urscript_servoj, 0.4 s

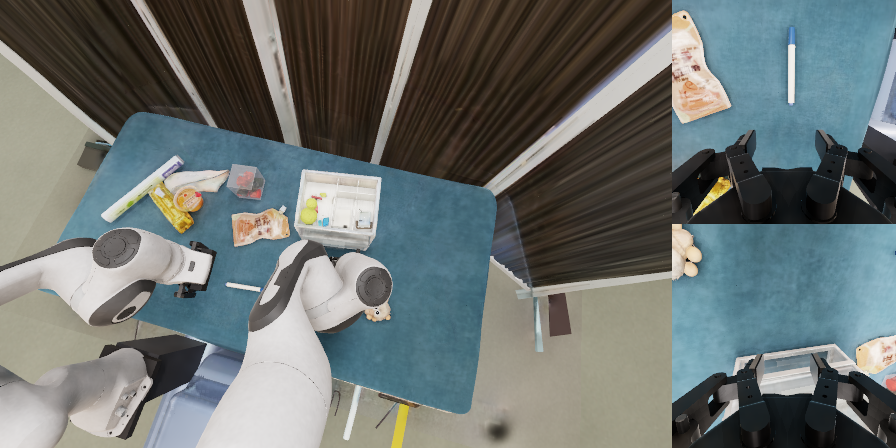R joints -2 1 -3 -151 43 158 86, 463 -283 130, 23 23 -95, -12 97 20, 49. L joints -10 -16 -20 -159 -8 143 16, 332 69 164, 0 1 -100, -99 -11 0, 63. Camera 330 -305 956, 28 8 -96, 26 -97 0
servoj([-0.0295, 0.0099, -0.0565, -2.6302, 0.7433, 2.7660, 1.4933]) # right
rq_move(107) # right
servoj([-0.1796, -0.2770, -0.3470, -2.7672, -0.1454, 2.4974, 0.2772]) # left
rq_move(66) # left

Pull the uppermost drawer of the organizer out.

servoj([-0.0520, -0.1524, 0.0149, -2.6670, 0.2128, 2.6653, 2.0138]) # right
rq_move(0) # right
servoj([-0.1234, -0.4972, -0.2088, -2.7824, -0.1310, 2.2831, 0.4523]) # left
rq_move(8) # left
